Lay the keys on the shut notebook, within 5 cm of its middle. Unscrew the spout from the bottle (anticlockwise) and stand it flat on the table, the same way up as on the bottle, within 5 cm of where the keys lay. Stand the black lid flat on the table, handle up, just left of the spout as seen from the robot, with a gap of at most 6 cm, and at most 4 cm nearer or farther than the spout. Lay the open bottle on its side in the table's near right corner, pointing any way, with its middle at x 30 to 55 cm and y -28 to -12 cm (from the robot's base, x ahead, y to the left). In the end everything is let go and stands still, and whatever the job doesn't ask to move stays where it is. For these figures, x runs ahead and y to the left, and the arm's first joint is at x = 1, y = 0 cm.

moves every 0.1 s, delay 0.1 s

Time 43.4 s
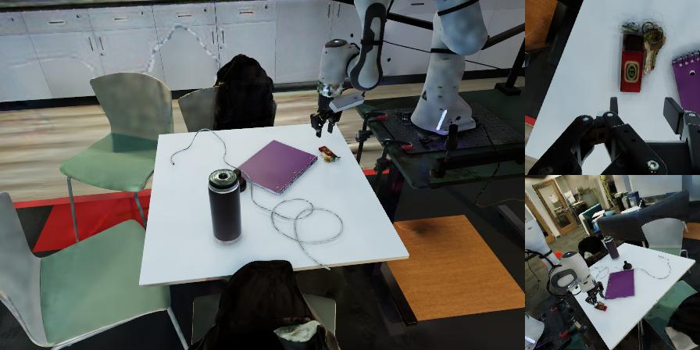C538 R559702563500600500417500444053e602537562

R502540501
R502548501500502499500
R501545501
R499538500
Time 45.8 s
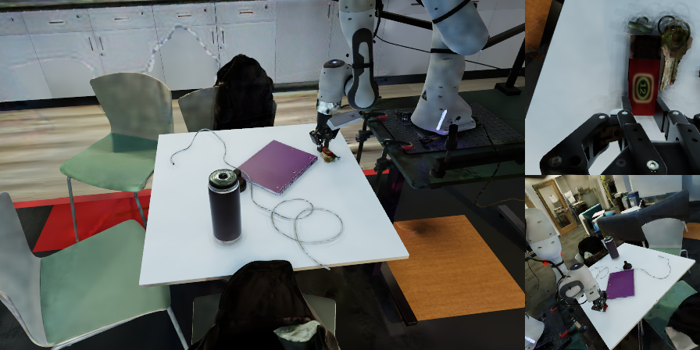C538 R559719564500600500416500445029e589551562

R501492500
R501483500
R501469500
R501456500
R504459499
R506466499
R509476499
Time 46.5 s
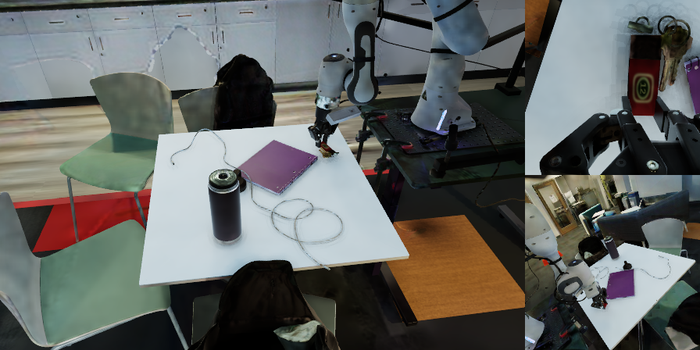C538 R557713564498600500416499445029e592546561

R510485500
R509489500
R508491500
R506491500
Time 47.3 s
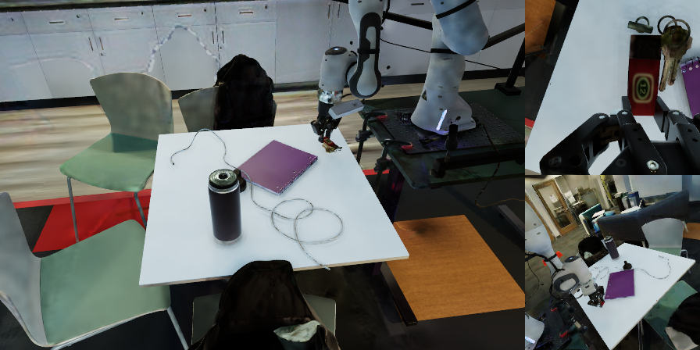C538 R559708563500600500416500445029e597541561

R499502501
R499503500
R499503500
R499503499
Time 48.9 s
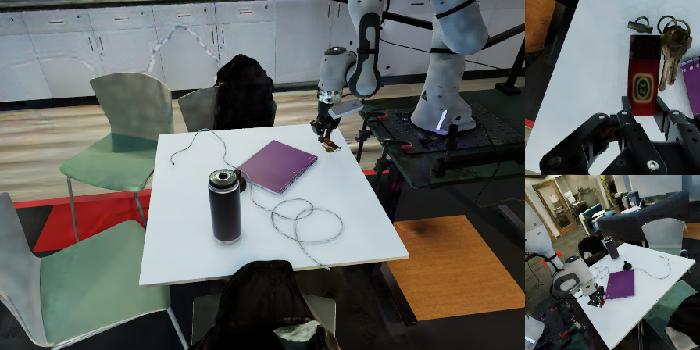C538 R559708564500600500416500445029e597541562

hold
R487498495500499500490
R474498490500498500490
R454497483500493500490
R441497478500490499490
R430497474501487498490
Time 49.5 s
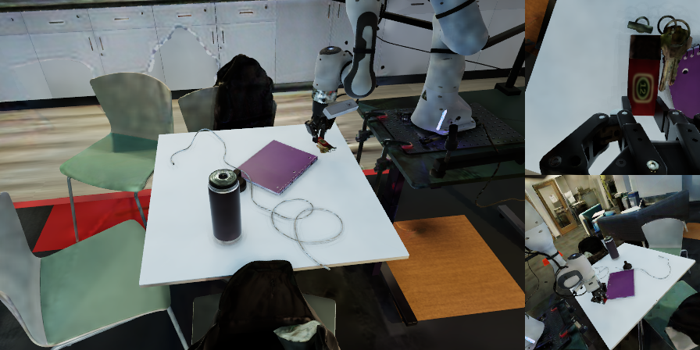C538 R551707561499600500418499443029e596542561

R424498472501485498490
R421501471501484498490
R420504471501484498490
R425510474501487498490
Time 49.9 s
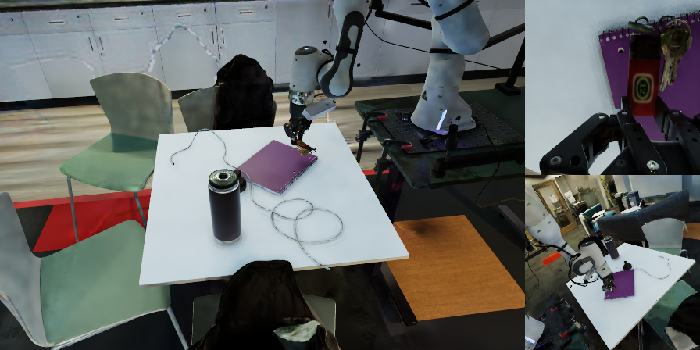C538 R529704553498600499427498431029e593546558

R430514477501491498490
R448522484502495498490
R464528490502497498490
R481529495502498498490
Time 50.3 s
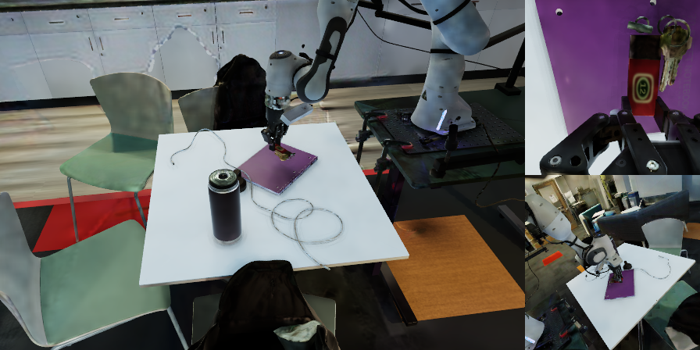C538 R510706546498600498433498426029e586554556

R491526499502499498490
R496519501502499498490
R497513501
R498508501
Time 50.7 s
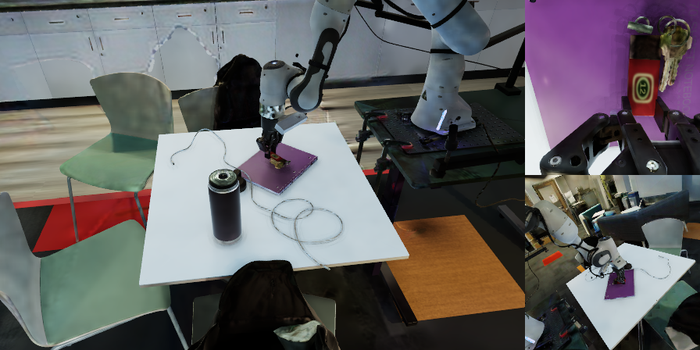C538 R507714545499600498433498426029e582561556

R498505502
R499503502
R499502502
R500501502
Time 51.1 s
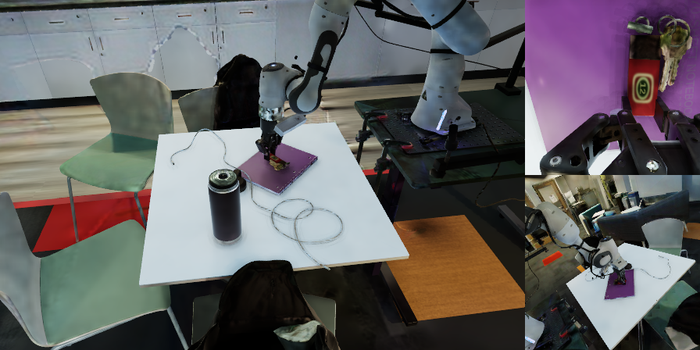C538 R507715545499600498433498426029e581562556

R500501502
R500501502502499499519
R500501502502499499519
R501501501502499499519
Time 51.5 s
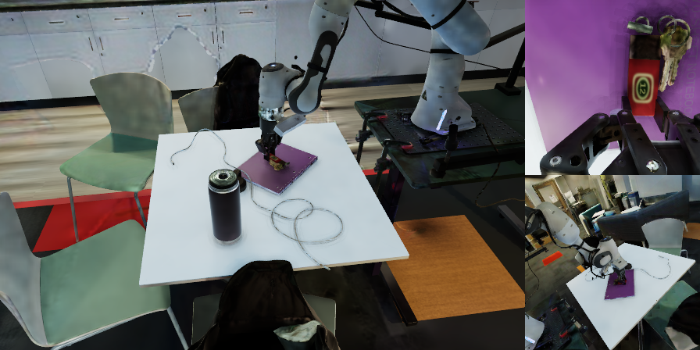C538 R506715545499600499434499425032e581562555

R501501501501499499513
hold
hold
hold
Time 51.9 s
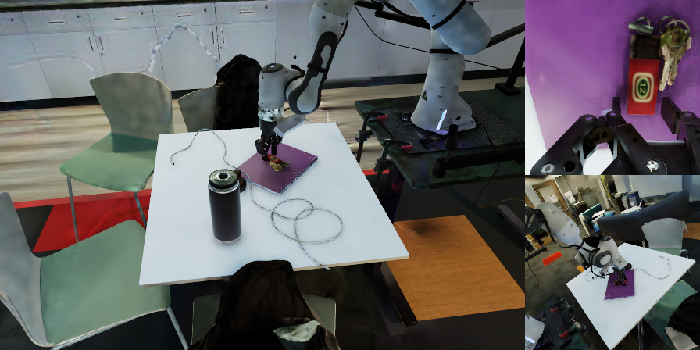C538 R506715545500600500435500424048e581562555

hold
hold
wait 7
R500484497500501500511
R499468494500501500511
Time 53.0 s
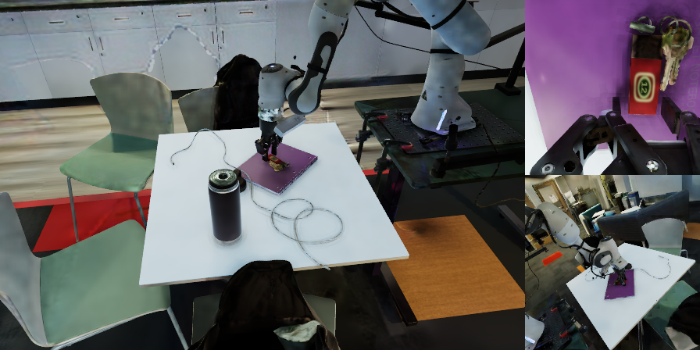C538 R506715545500600500435500424049e581562555

R495450477500498501508
R492434461501496501500
R490429442502491502500
R490430431504486504500
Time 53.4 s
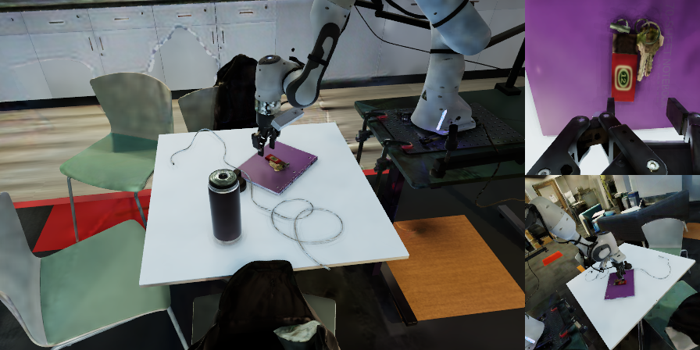C538 R503705540499600500436499423059e584557553

R489437424505482505500
R488445423505481506500
R486450424504480506500
R483452425504480506500
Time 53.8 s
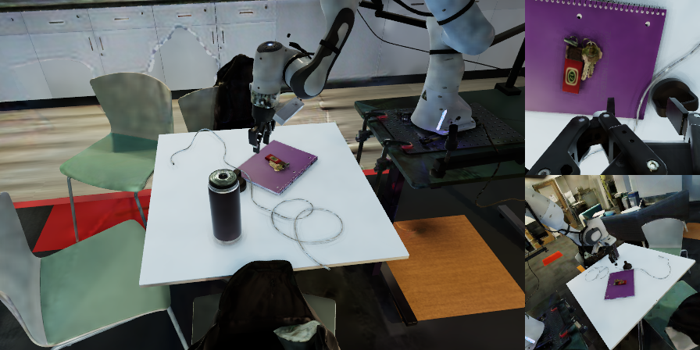C538 R498686517493600503451499413059e591550544

R481453425504480507500
R480453424503479507500
R480453423503478507500
R479454422503477507500
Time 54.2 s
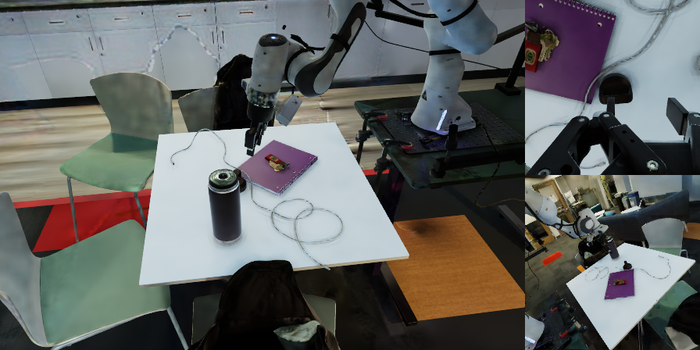C538 R492672494485599504468499405059e594549536

R475457421502479506500
R471462419501481505500
R464471421501486503500
R459479423501491502500
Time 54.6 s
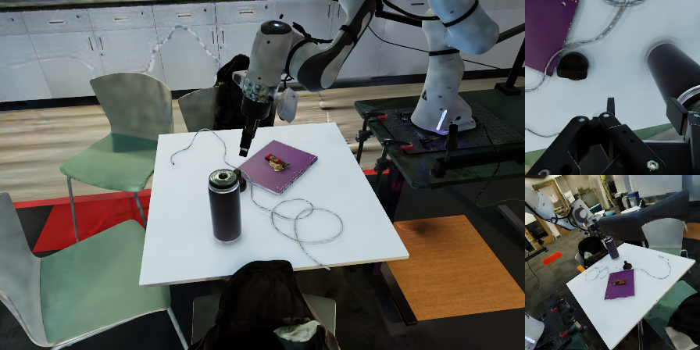C538 R486657472478597503486500401059e595552530

R458492436500494501500
R459502447500496501500
R469509464499496500500
R479510476499496500500
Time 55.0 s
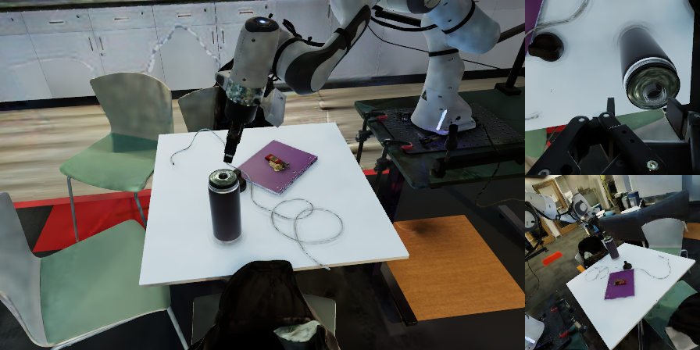C538 R476652457477597504489501401059e590564522

R489507482498496500500
R496503485498496500500
R500499486499496500500
R503499487499496499500
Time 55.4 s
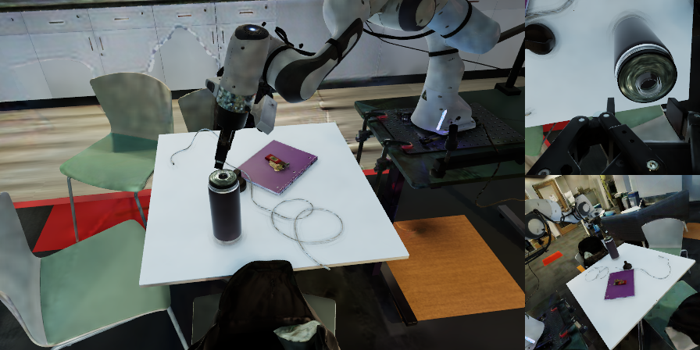C538 R472654455476597504490501401059e587574519

R504500488499497499500
R503502491
R501502496
hold
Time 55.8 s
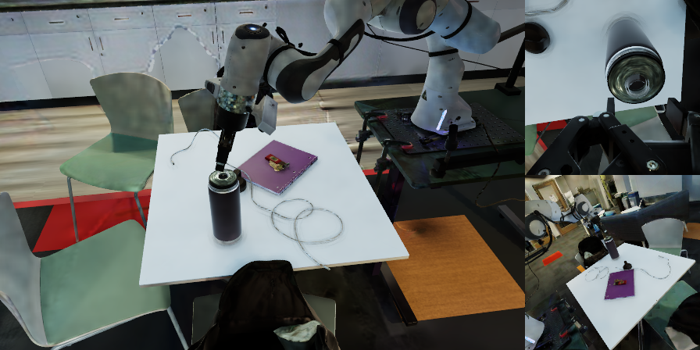C538 R472653451476597502492500400059e587575518

R499501503
R500500503
R500499502
hold
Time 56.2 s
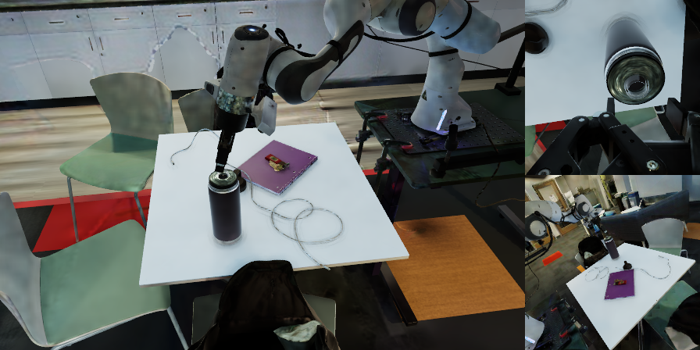C538 R472654451477597502493500400059e587576518

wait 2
R501507500
R501515499
R501520499
R501523499
R500519498
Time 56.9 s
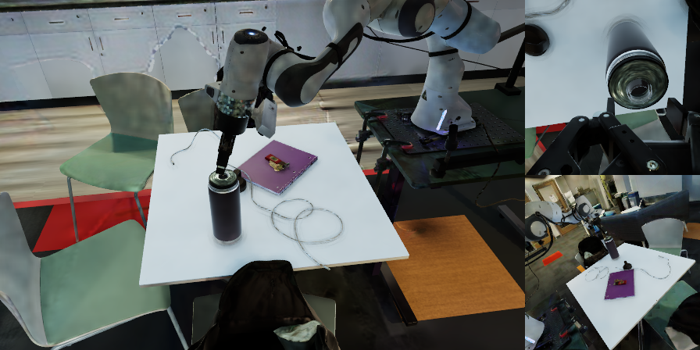C538 R473657452478597503493501400059e586577518

R499515497
R499510497
R498507497
R498505498
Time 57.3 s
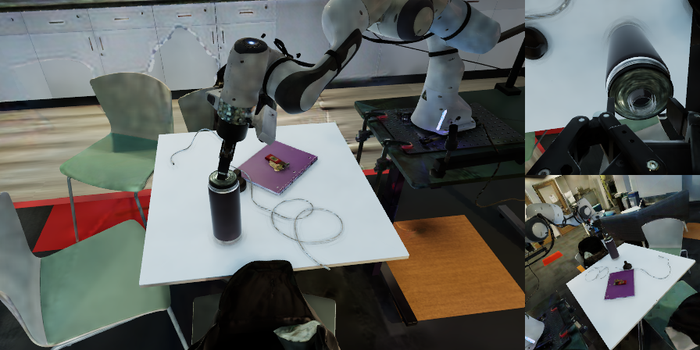C538 R473661452478598503493501400059e586579517

R498504498
R498503498
R498503498
R499503497499501502460
R499503498499501501460
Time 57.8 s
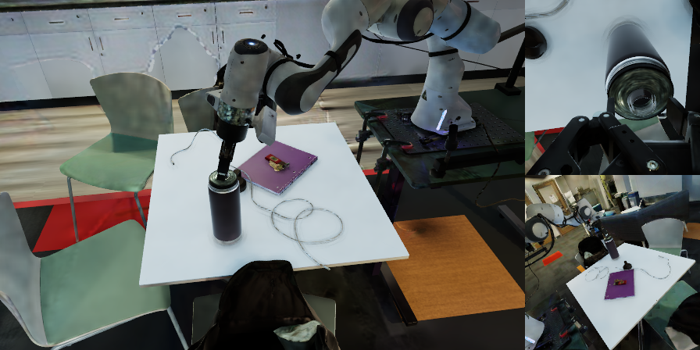C538 R473661452478597503493501400059e586579517

R500502499499501501460
R500501500500501501460
R501500500500501500463
R501499501500500500471
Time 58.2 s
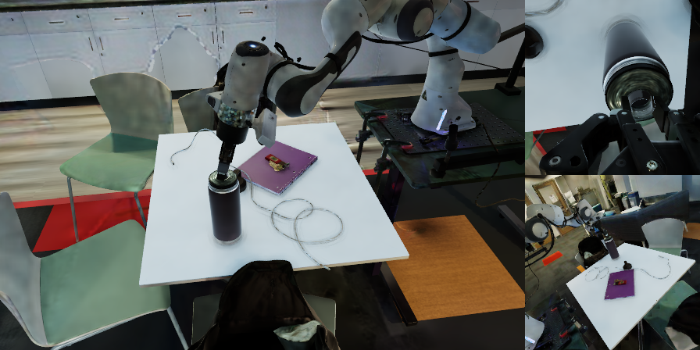C538 R472662451476597502493500400030e586579517

R501499501500500500471
R501499501500500500471
hold
hold
hold
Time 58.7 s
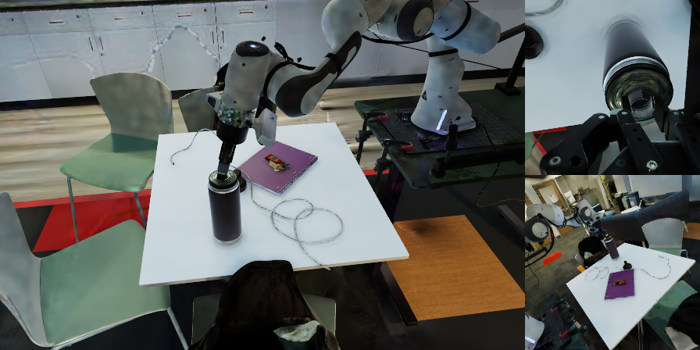C538 R472662451476597502492500400029e586579517

hold
R501486501
R501473501
R501473500
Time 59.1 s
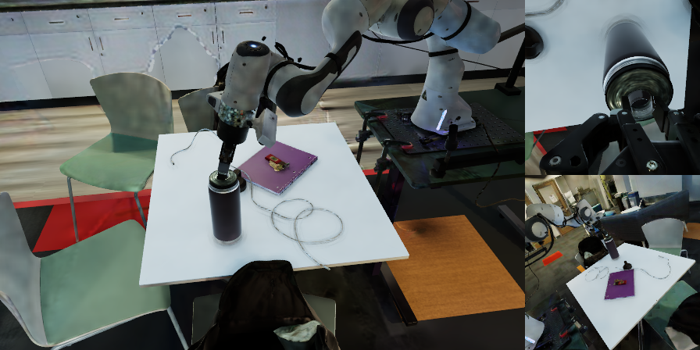C538 R472662451476597502492500400029e586578517

R500475500
R501480501
R502486501
R502489501
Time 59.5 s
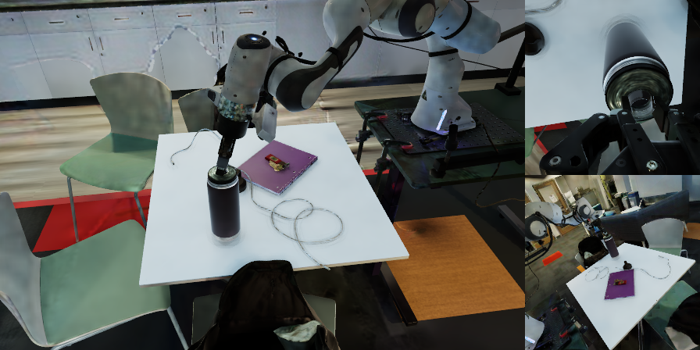C538 R472658451475597501492499400029e587576518

R502489501
R502489500
R501490499
R500494498
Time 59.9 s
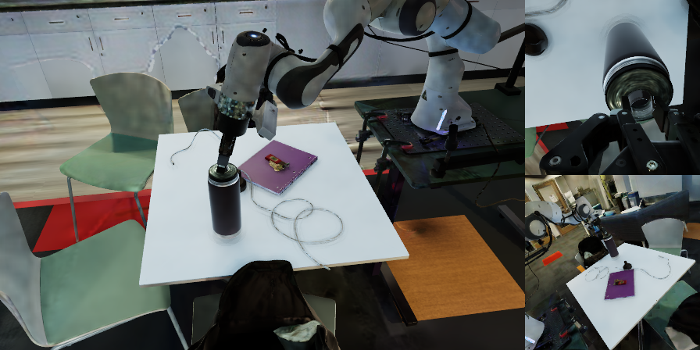C538 R473656452476597502492500400029e587575518

R500498498
R499502498
R499503499
R498503499
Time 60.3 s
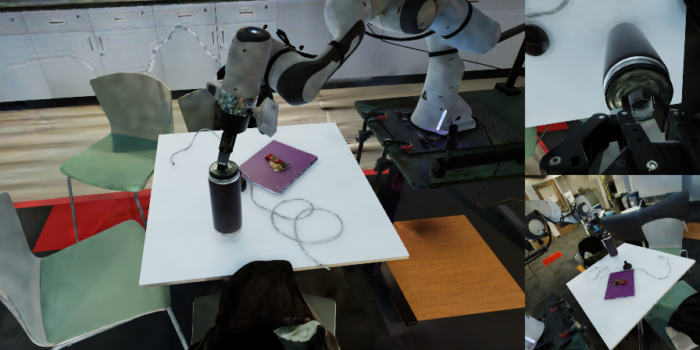C538 R473655451476597502492500400029e587575518

R498503499
R498503499
R498502499
R498502499
R498501499
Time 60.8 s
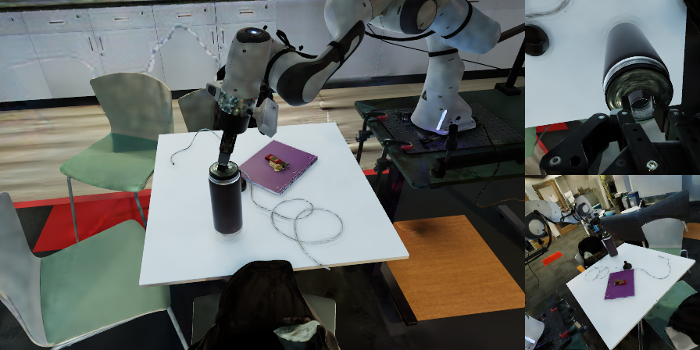C538 R473655451477597502493500400029e587575518

R497500499
R497499499
R498499499
hold
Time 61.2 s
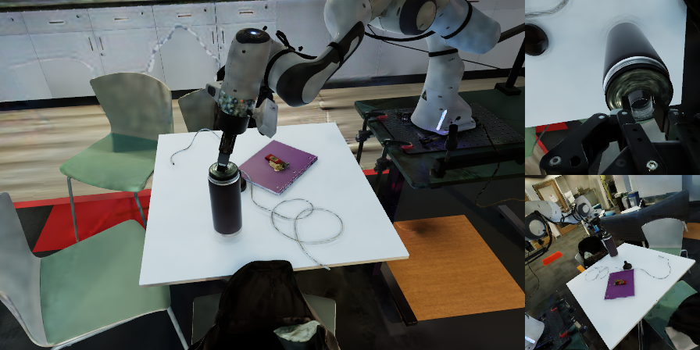C538 R473656451476597502493500400029e587575518

R508501505
R517503509
R522503512
R526501516
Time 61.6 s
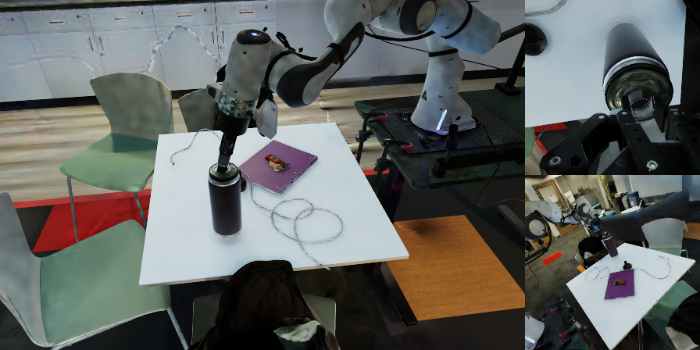C538 R473657451476597501493500400029e587574518

R524497518
R522495518
R518495516
R514497513
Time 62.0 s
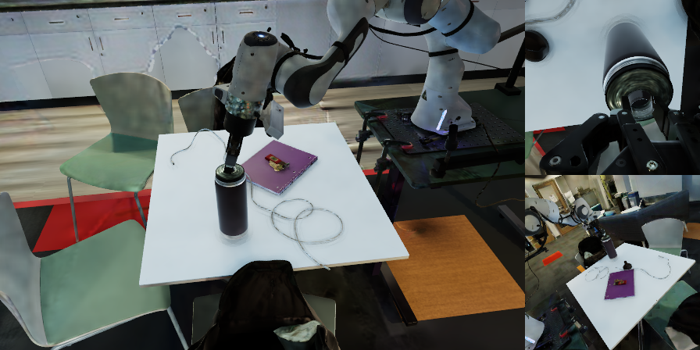C538 R477658452477597501495500400029e589569519

R511500511
R509502510
R507505509
R506506509
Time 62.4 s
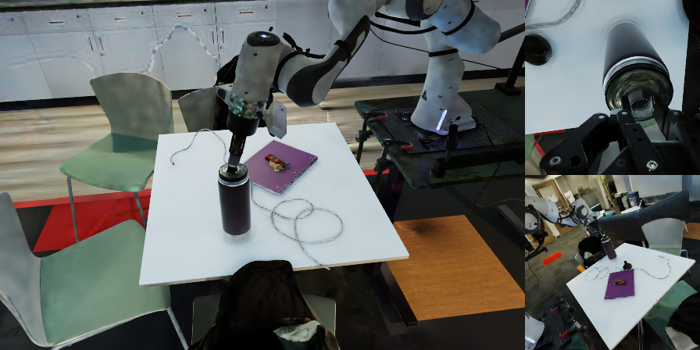C538 R479658453477597501495500400029e590566520

R505506509
R505506508
R504505507
R504505507
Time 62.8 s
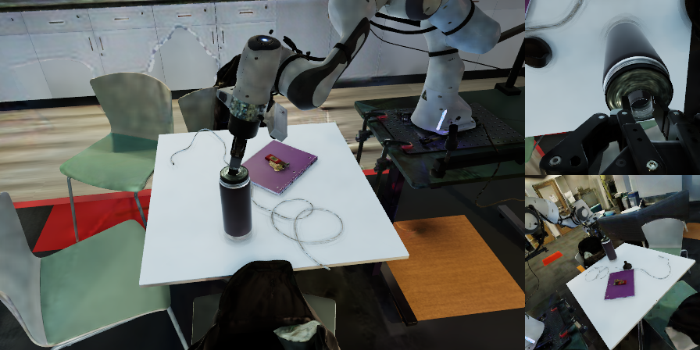C538 R480661454478597501494500400029e590566520

R503503506
R502502506
R502501506
R502501506
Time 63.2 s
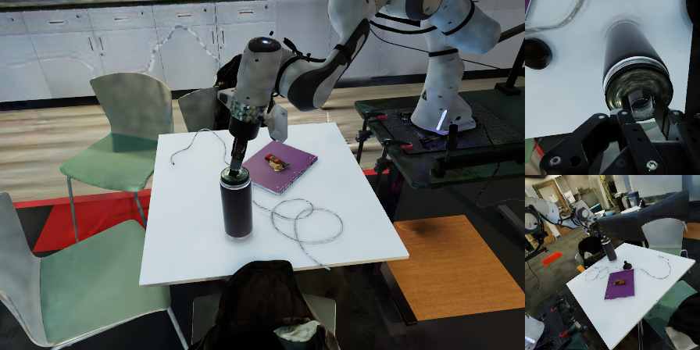C538 R480662454478597501494500400029e590566520

R502501506
R502501506
R503500506501502501529
R503499506501501501529
R503499505501506497529
